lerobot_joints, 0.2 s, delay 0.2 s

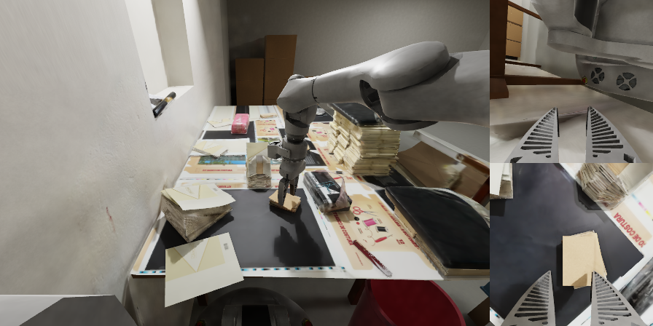R joints 15 -8 -124 -47 78 -69 40, 346 -129 76, 0 1 -100, 73 -69 -1, 69. L joints 161 -3 0 -108 80 0 18, -144 245 -164, 76 8 -65, -62 -20 -75, 53. Base. Camera -235 26 576, 86 1 -51, 0 -100 -1
{"right_j1.pos": 15.3, "right_j2.pos": -7.8, "right_j3.pos": -123.6, "right_j4.pos": -47.5, "right_j5.pos": 78.0, "right_j6.pos": -68.6, "right_j7.pos": 40.1, "right_grip.pos": 57, "left_j1.pos": 160.6, "left_j2.pos": -2.7, "left_j3.pos": -0.2, "left_j4.pos": -108.5, "left_j5.pos": 79.9, "left_j6.pos": -0.4, "left_j7.pos": 17.6, "left_grip.pos": 44, "forward.pos": 0.0, "left.pos": 0.0, "turn_left.pos": 0.0}

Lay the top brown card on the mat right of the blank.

{"right_j1.pos": 15.3, "right_j2.pos": -7.8, "right_j3.pos": -123.6, "right_j4.pos": -47.5, "right_j5.pos": 78.0, "right_j6.pos": -68.6, "right_j7.pos": 40.1, "right_grip.pos": 57, "left_j1.pos": 160.6, "left_j2.pos": -2.7, "left_j3.pos": -0.2, "left_j4.pos": -108.5, "left_j5.pos": 79.9, "left_j6.pos": -0.3, "left_j7.pos": 17.6, "left_grip.pos": 45, "forward.pos": 15.6, "left.pos": 8.3, "turn_left.pos": 0.0}
